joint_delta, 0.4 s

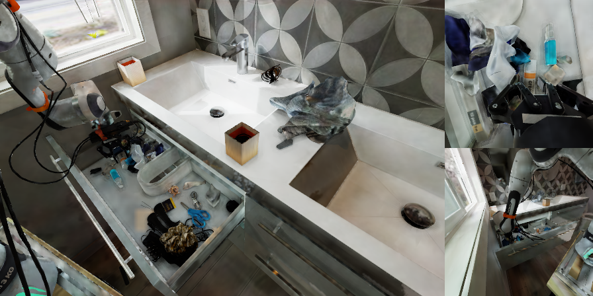R joints 25 48 3 -111 -19 144 -16, 470 234 -240, -14 -24 -96, -87 49 0, 45. Camera 118 -495 448, 61 36 -71, 46 -89 -6

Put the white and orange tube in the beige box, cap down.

R501502499502500499501496
